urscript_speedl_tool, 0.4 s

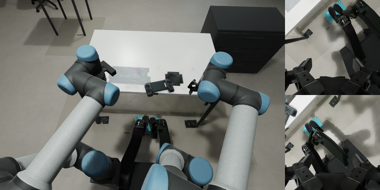R 296 714 435, -1 100 2, 71 2 -71, 85. L -205 707 467, 2 100 3, 72 1 -69, 85. Camera 1030, 0 84 54, 100 0 0

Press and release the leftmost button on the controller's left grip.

speedl(in_tool([0.000, 0.000, 0.000, 0.00, 0.00, 0.00]), a=5) # right
rq_move(0) # right
speedl(in_tool([0.304, -0.011, 0.140, 0.00, -0.03, -0.19]), a=5) # left
rq_move(0) # left
